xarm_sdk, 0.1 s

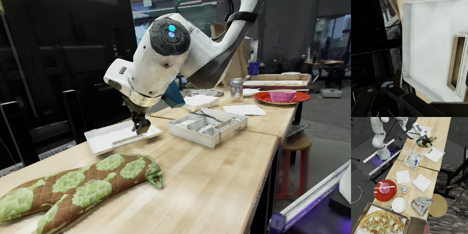R 476 429 105, 81 3 -59, -59 -2 -81, 88. Camera -75 581 276, 82 -47 -32, -52 -85 -9
arm.set_servo_cartesian([476.1, 428.7, 105.3, -125.9, 0.1, -87.8])
arm.set_gripper_position(846)

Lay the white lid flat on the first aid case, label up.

arm.set_servo_cartesian([480.7, 433.1, 91.3, -126.9, 0.1, -88.3])
arm.set_gripper_position(850)
